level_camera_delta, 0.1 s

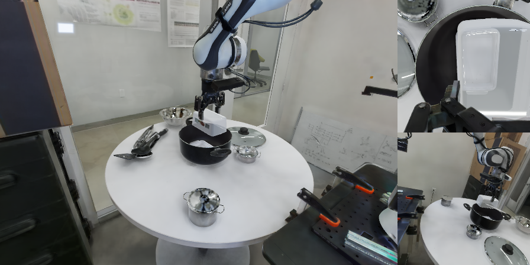R 52 312 765, 0 100 1, -79 1 -61, 79. Camera 509, 1 45 89, 100 -2 0

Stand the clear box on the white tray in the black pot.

R492516518499499500460
